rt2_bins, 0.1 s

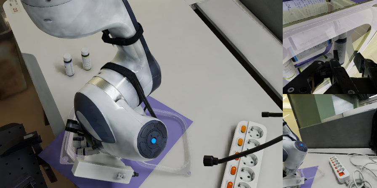R 287 188 55, -22 69 -69, -79 29 54, 28. Camera 185 -363 864, 28 56 -78, 90 -45 0

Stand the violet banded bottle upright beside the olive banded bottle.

0 127 128 126 129 128 128 167
